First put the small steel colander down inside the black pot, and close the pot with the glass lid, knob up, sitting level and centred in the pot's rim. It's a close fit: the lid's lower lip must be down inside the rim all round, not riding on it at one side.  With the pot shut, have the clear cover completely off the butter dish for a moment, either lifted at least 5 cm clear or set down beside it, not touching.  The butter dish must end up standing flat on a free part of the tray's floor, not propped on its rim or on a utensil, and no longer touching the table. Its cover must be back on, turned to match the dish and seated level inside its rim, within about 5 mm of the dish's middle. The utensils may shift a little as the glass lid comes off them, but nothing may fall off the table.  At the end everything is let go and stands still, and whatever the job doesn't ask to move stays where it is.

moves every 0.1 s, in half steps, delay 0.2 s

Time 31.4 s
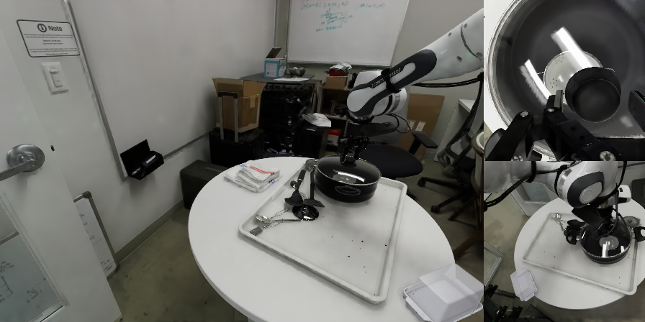C528 R610612459500600501407500462068e646495357

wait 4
R501480504502500500520
R503458503502500500520
R506428482500508500517
R509402459500514500508
R518420401498534498500
R525446351496550499500
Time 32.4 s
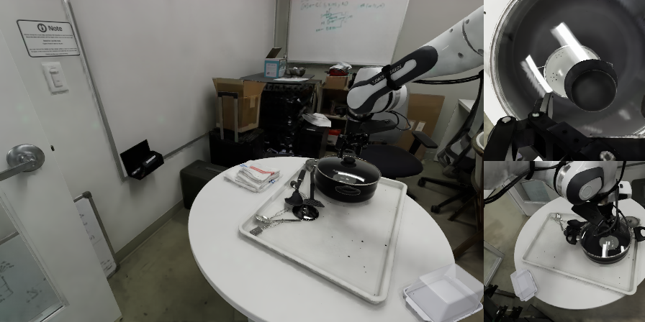C528 R609606461500600503407501465088e645490354

R530476310496560501500
R536494289495566503500
R542498279495568503500
R546494280497570503500
R547490282497572505500
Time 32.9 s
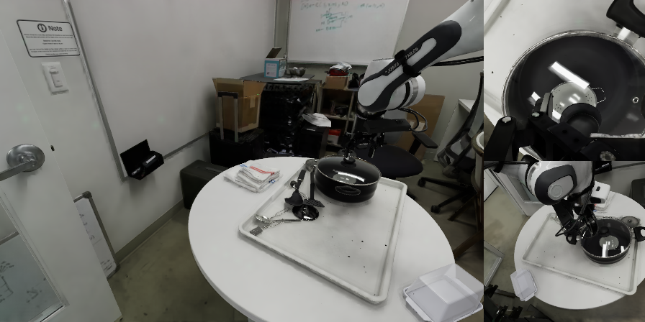C528 R611603436502600502400502498088e642471343

R545488286499572504500
R544488289499572504500
R542488291499572504500
R541488296499570504500
R540488298499570506500
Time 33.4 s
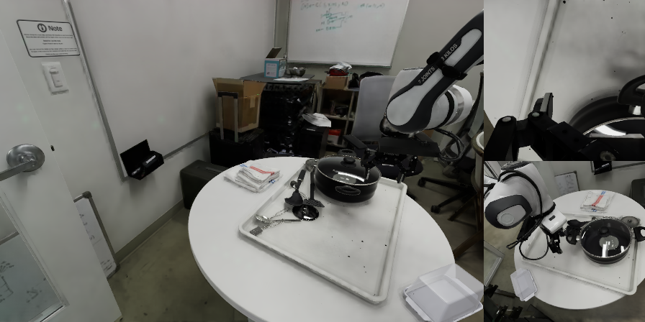C528 R616605402503600501408502540088e640456327

R539488302499570506500
R539490304499572504500
R540490306499572504500
R538490309499570504500
R534508318499570504500
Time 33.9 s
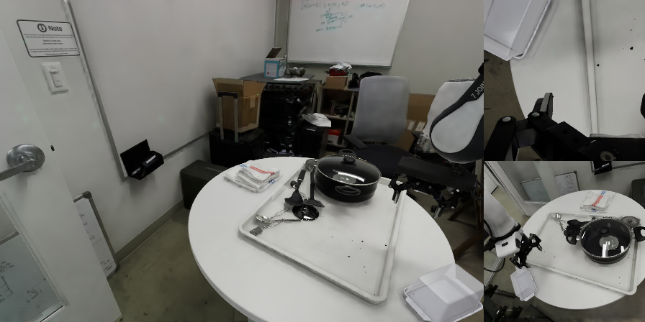C528 R621607368502600500434501575088e641447314

R533524328501570504500
R527564377501550504500
R526600424500532502500
R523614468498516500500e516630722
R520624489496510499500e516646720
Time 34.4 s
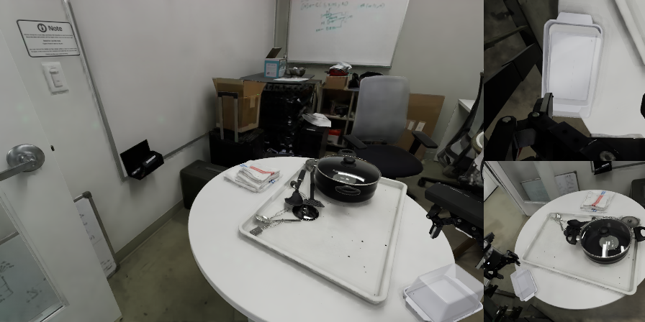C528 R623612340500600502464498593088e641448314

R509614494492506500500e512636678
R501592494494504501500
R497558495
R497530495e498536529
R497510497e497512507
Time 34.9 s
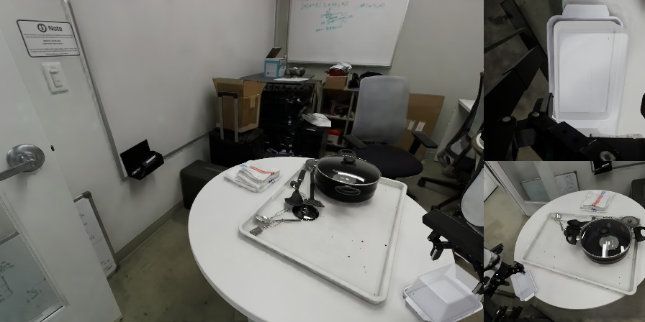C528 R626628339500600500470500595088e642464338

hold
R506496501
R508496500
R508496500
R508498500
R508498498
R508498498
R506498499
hold
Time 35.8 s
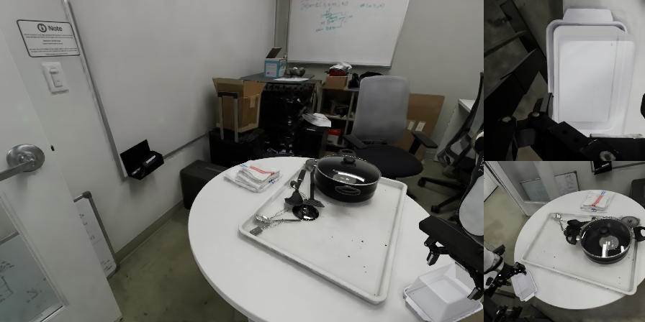C528 R625630338500600500469500595088e642468341

hold
hold
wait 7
R500506500498498500500
R502510500
R502516500
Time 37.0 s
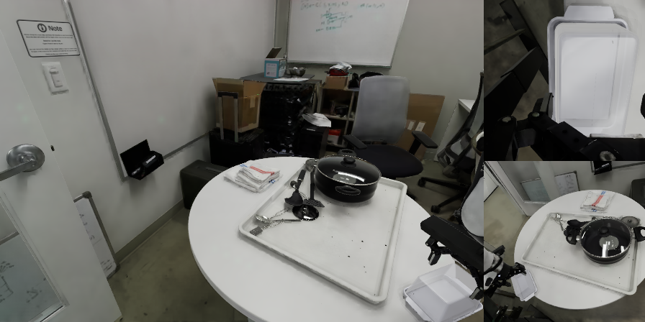C528 R625630338500600501468499595088e642467341

R502524498e490522510
R505526493e491526512
R508528488
R507524486
R504520489
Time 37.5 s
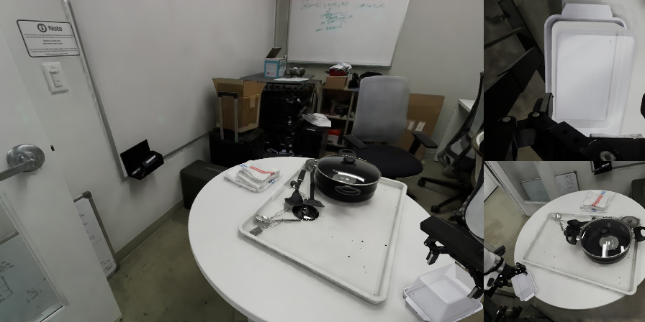C528 R626631339499600501467499594088e642468342

R501516494
R500514498
R500512498
R500512498
R498512498
R498510498
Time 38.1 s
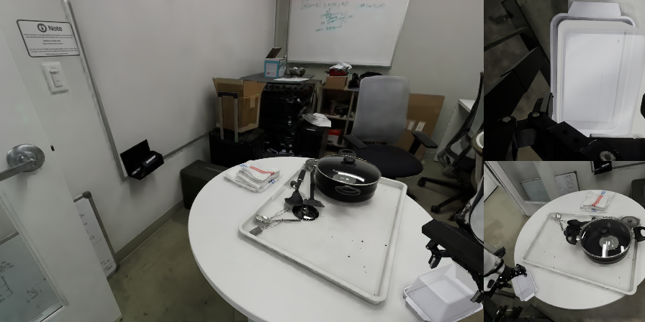C528 R627632338500600500467500594088e642469342

R496508501
R495506503
R497502503
hold
hold
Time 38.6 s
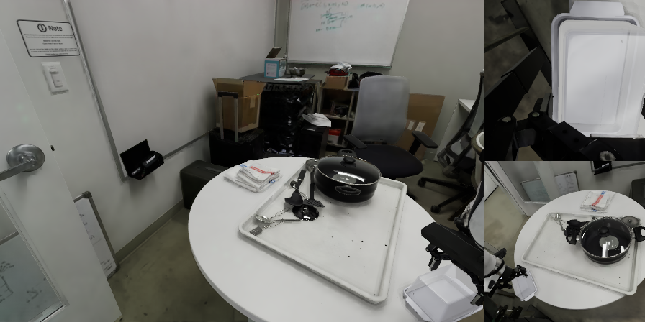C528 R626634337500600500468500595088e641471343

hold
hold
R500498500500498500460
R500498500500498500460
R500498500500498500460
R500498500500498500460
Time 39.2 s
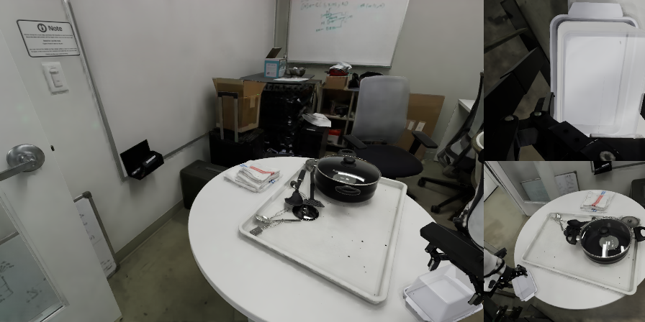C528 R626634338500600500468500595076e641471343

R500498500500498500460
R500498500500498500460
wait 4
R492496512
R485496522
R480490531
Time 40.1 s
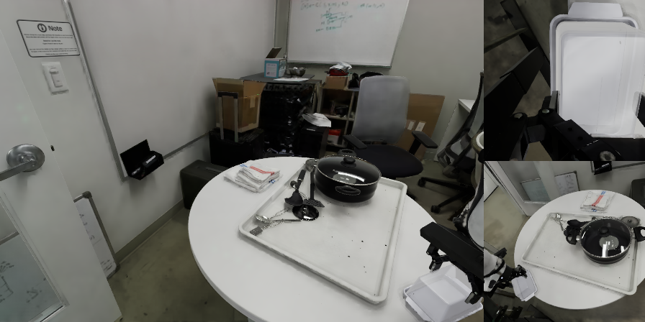C528 R626634338500600500467500594075e641471343

R477484534
R480466527
R482448519
R490418509
R496392501
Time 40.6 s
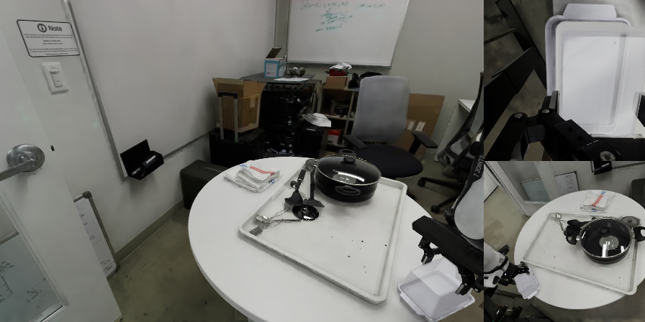C528 R623632343500600501466499594075e639466337

R521386530498488500490
R541386560498472500490
R561418597498458500490
R575452620496450501490
R581482631494444501490
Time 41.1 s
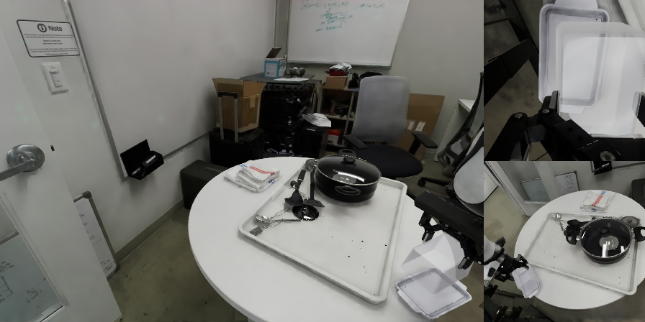C528 R626616353501600502455498589075e641453324

R584502641494442501490
R575522641494440501490
R567540639496440501490
R545576607496458499490
R526606576496476499490
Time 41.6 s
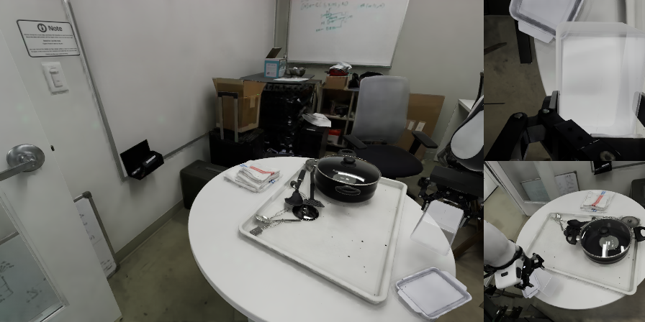C528 R642613378500600502425498566075e650451330

R503616540494488499490
R488614521496494501490
R486592509
R489570505
R493544506
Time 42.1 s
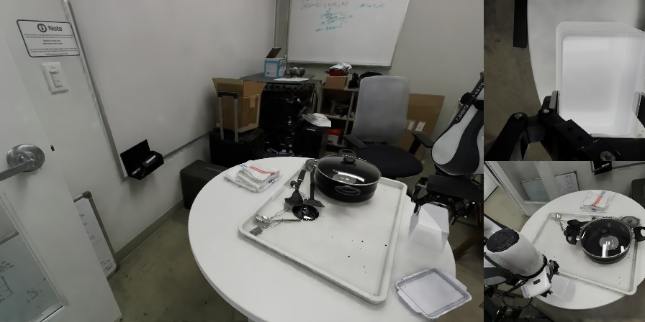C528 R646628386501600500418501558075e652462343

R494524508
R494512510
R494508510
R494506508500502502514
R495508505500502502513
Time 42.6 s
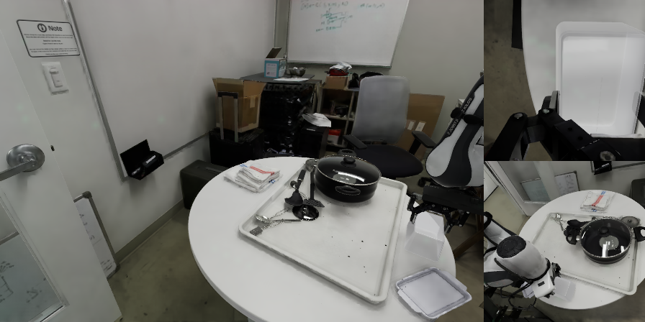C528 R646633386501600500418501558075e652467347

R497508505500502502513
R498508502500502500507
R500506502
R500504500
hold
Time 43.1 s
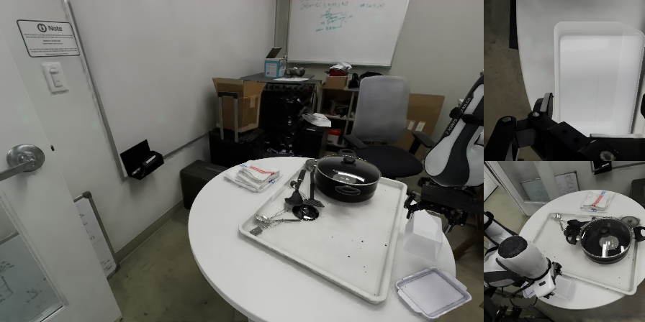C528 R646634387500600500419500558088e652468348

hold
hold
hold
hold
hold
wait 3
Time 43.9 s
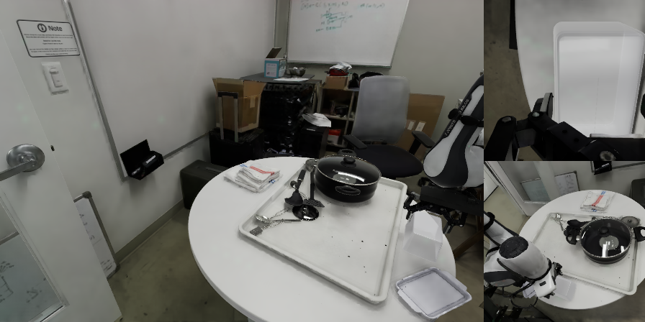C528 R645634387500600500419500558088e652468348

hold
hold
hold
hold
hold
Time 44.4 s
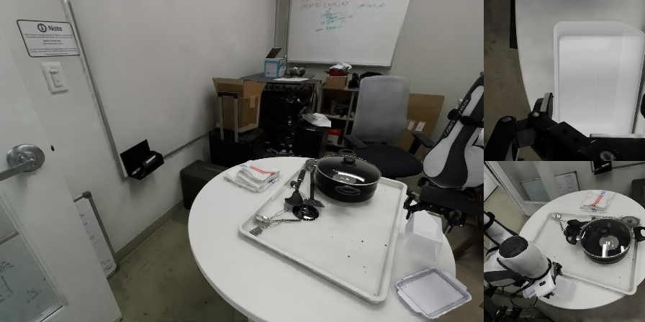C528 R646634387501600500419500558088e652467346

hold
R500478498
R501458496
R495428487500500502460
R488402474498502502460
R460410433497524503460
R436426398495546503460
R412454366494560501460
R402476350494566501467
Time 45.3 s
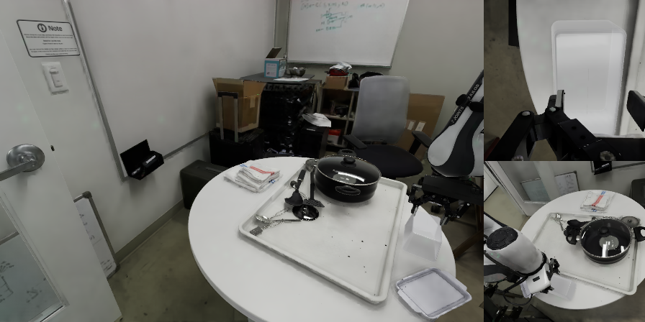C528 R642623385500600502424498565057e648460339

R404494350496570499477
R408504359498574500486
R430530393500560500500
R449556421500544500500
R478566458500526500500
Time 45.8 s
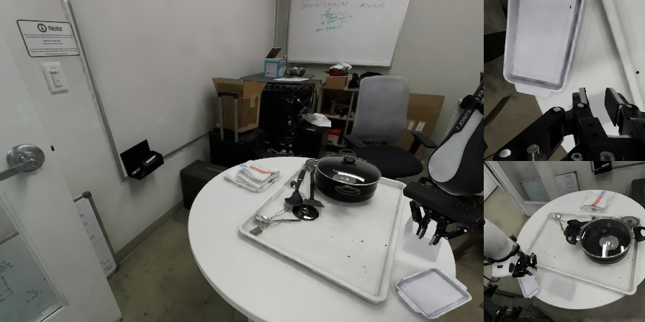C528 R622621359500600500456500590024e638457327

R496570482498516498500
R500554500498512500500
R498536509498510502500
R492520508498508502500
R489510505
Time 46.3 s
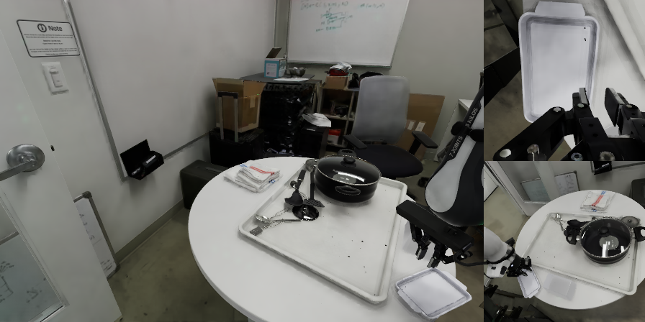C528 R621630353501600500464500593024e633463329

R488506501
R489506498
R493506497
R495506497
R500504498
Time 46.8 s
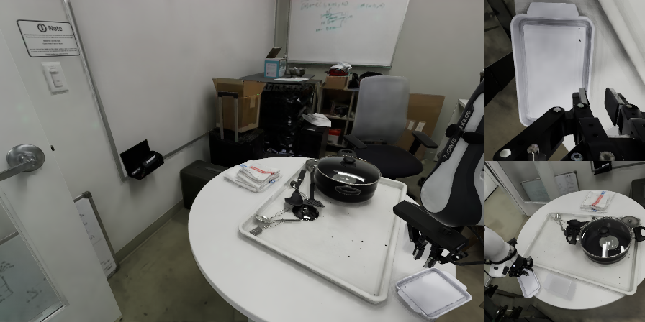C528 R620631354501600500466500594024e633464331

hold
hold
hold
hold
hold
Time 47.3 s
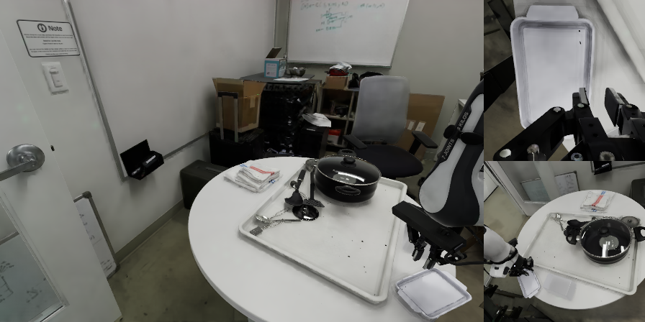C528 R620631353500600500467500594024e633466332

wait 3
R499514504
R500530508500496500500
R500548508
R503560512
R505562511
R504558509
R503548505504494499500
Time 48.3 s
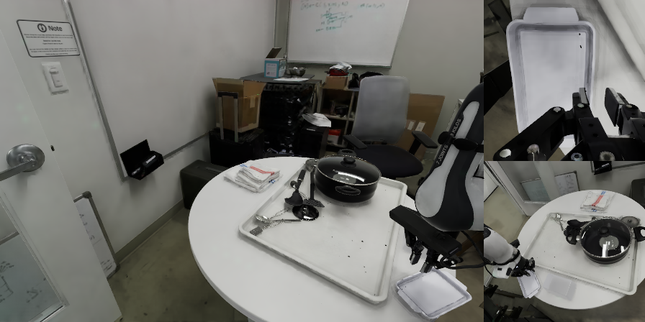C528 R619637353500600499468501595024e633470336

R503540503504494499500
R503528503504494501500
R503518505502494502500
R501510506
R502504508
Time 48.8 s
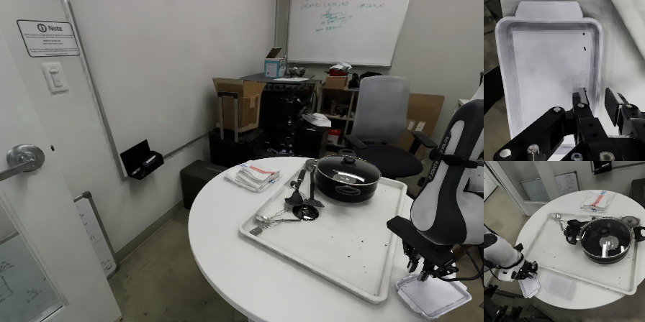C528 R620643353500600499468501595024e634477341

R502502508502494500500
R501502506502494500500
R503502503
R503502503
R502502502
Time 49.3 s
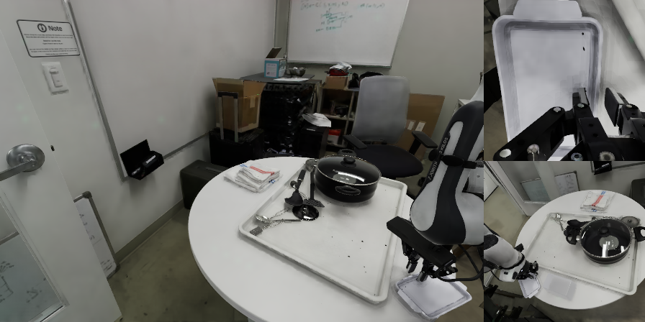C528 R620644354500600499466501594024e634478343

hold
hold
hold
hold
R502500502502500500476
R502500502502500500476
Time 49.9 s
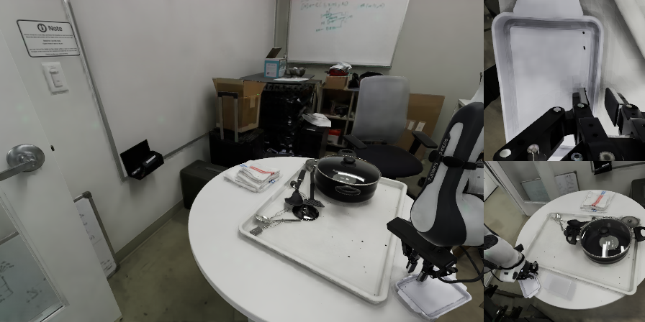C528 R620644354500600499465500594024e634478343

R502500500500500500479
R502500498500500500489
hold
hold
hold
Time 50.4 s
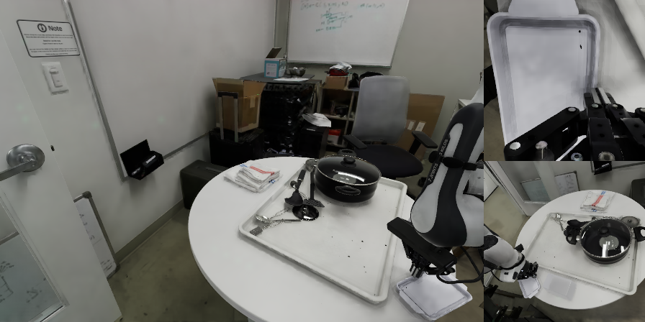C528 R620644354500600500465500594002e634478343

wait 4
R502476498
R501454496
R501440496
R501426496
R499436494
R500450492
R500466490
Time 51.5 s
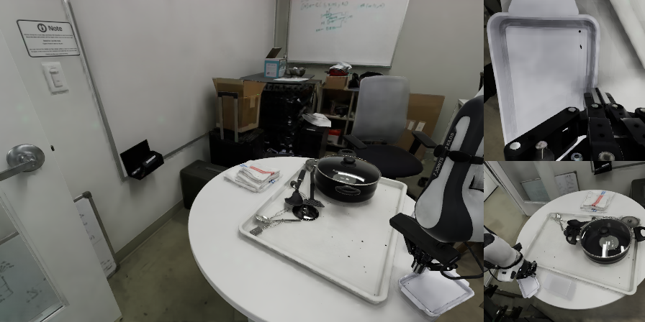C528 R620639355499600501464498593002e635474341

R502478491
R502482491496504499498
R501484494496504499498
R499484496
R495486497
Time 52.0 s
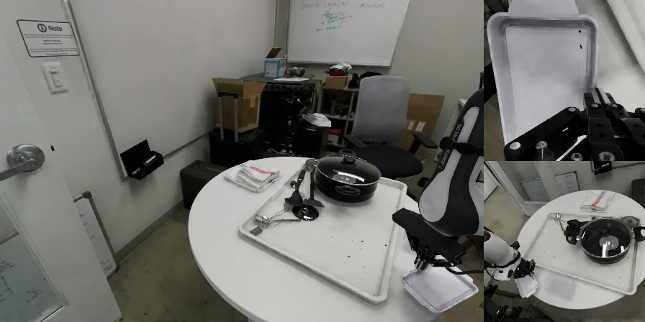C528 R621636354500600500465500594002e635470338

R497490497
hold
hold
R504504501
R502506502
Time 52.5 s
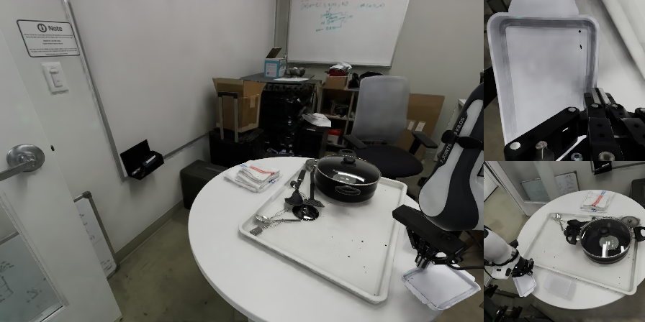C528 R620634353500600500465500594002e635468336

R500506502
R498506500
R498506500
R498506500
R498506500
R498506500
R498506502
R498504502
R497504503
R497502503
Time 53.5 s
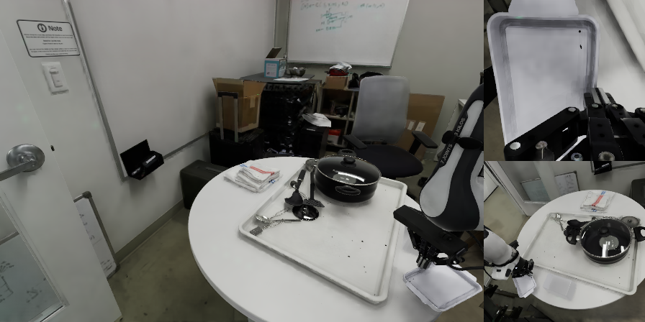C528 R621634353500600499465501594002e635468336

R497502503
hold
hold
hold
hold
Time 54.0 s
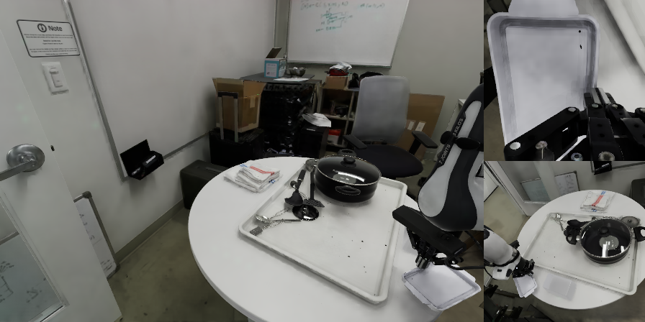C528 R620635353500600499465501594002e634467334

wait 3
R502476502
R502454502
R494412508502498500498
R486374511500496498498
R447382537500480500498
R405402559498464502498
R382438574497454503498
R380470595496450499498
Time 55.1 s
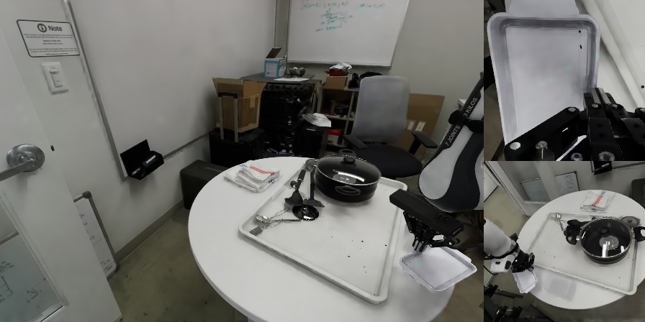C528 R614622361500600501457499590002e631460323

R380490614498450498498
R378502622499448496498
R381516617499446496498
R382526613499442496498
R409558586499458496498
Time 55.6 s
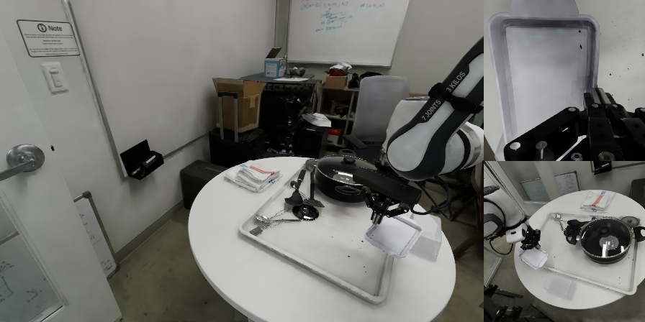C528 R592616380499600501431498572002e627462320

R437584564497472497498
R461608538497484497498
R474620520496490499498
R478608511498492498498
R478592511e474586520
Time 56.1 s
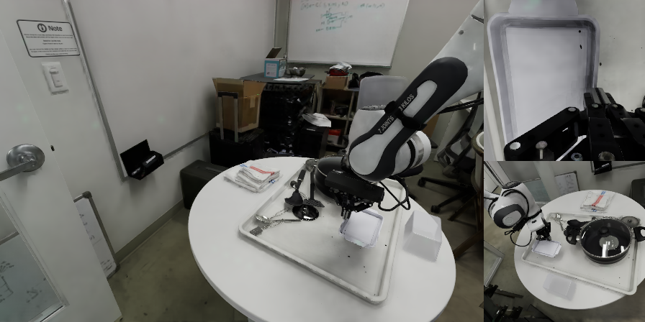C528 R582629390501600500420500560002e621476326

R479564509
R481544504
R481522504499496506498
R481508504499498506498
R482498504499498506498
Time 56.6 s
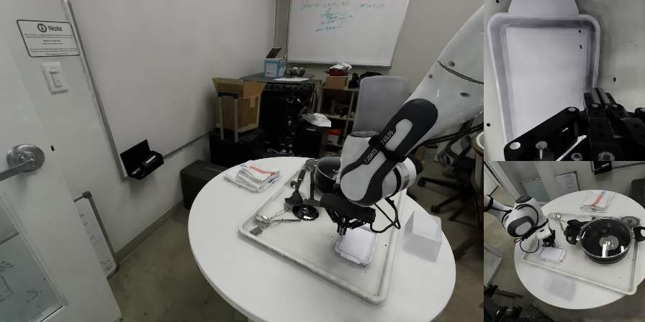C528 R583643391503600500419502559002e618487330

R482498502
R484498500499498504518
R484498500499498504518
R486498501501498504516
R492500500500498502507
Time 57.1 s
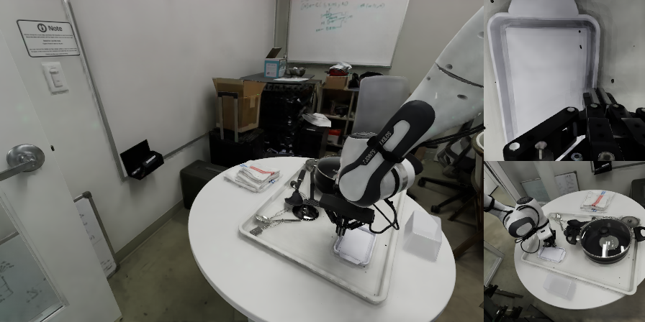C528 R581643391501600500419501559013e618488330

hold
hold
hold
hold
hold
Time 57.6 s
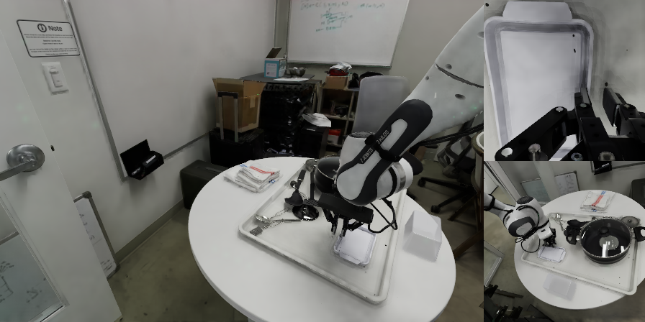C528 R580643391500600500419500558020e617488330

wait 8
R502476502
R502452500
R502410498500500500540
R500374492498500500540
R523344482496502499540
R543328474493502497540
R591362467491502498540
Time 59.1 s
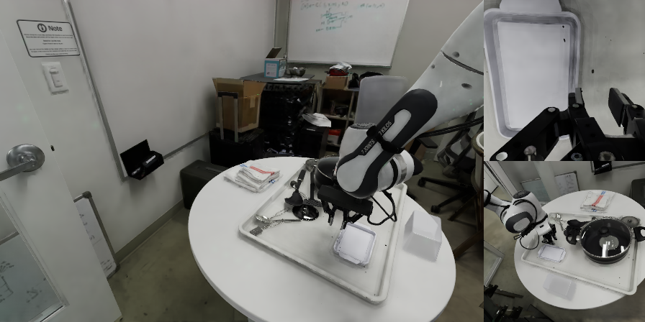C528 R579632395499600504418497557041e619481327

R628404460491500498538
R658448456491498496529
R669474457493496497520
R664482464496496499512
R656482464
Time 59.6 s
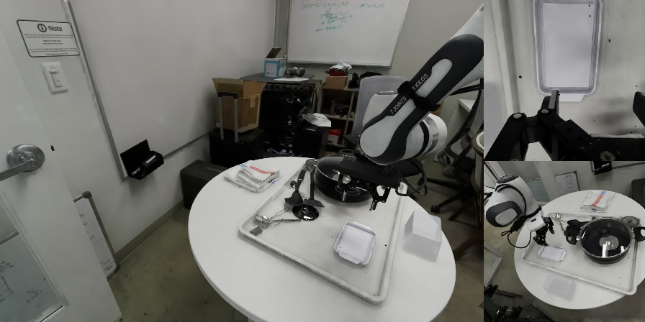C528 R594616393500600502419499559081e627465324

R646480465495498503500
R640478466495498505500
R638478466497496507500
R636478469497496507500
R618506471497496507500
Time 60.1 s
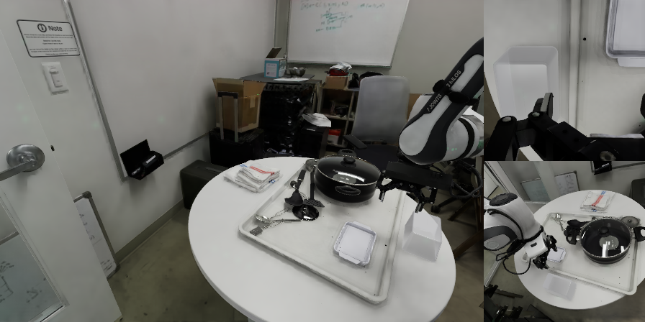C528 R627617391503600501419502559088e638459330

R601534475497496505500
R558558483499496504500
R524574488
R501570494
R487562497
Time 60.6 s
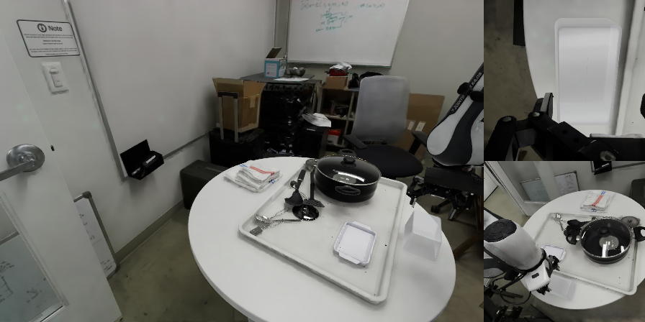C528 R647622388502600500419501558088e649459338

R484540504
R487520507
R490506509
R489500507
R491498504
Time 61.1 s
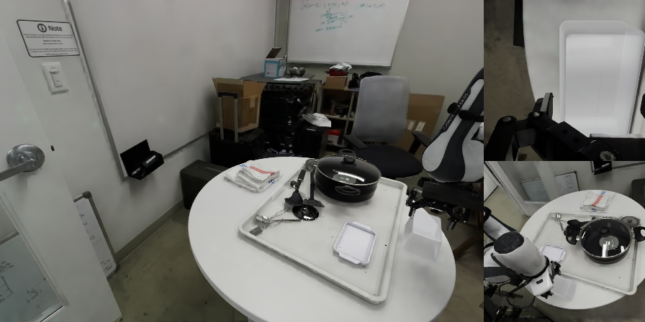C528 R646630387502600500418502558088e649465344

R490498502
R494498501
R497498503
hold
hold
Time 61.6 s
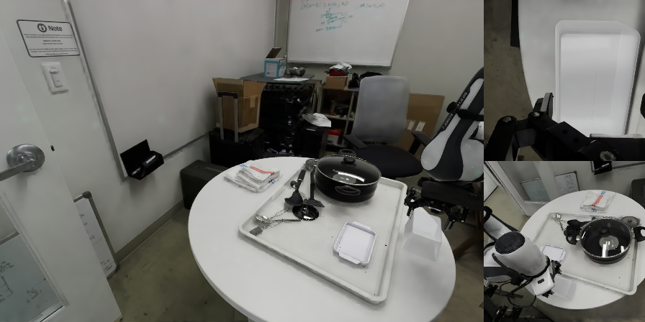C528 R645630388501600500418500557088e650466344

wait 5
R502504500
R503510503
R503510503
R503516503
R502522502
R502524502
R504524499
R503524497
